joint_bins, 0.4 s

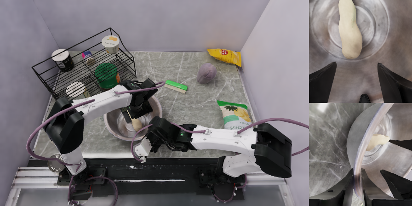R joints 66 81 43 -12 -2 -71, 168 12 101, 23 61 -76, 59 53 61, 15. L joints -46 103 79 -60 -16 -73, 251 66 99, 27 11 -96, 46 -89 2, 74. Camera -123 8 861, 51 -2 -86, -1 -100 2

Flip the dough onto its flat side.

128 128 128 128 128 128 20 129 132 128 127 128 125 218
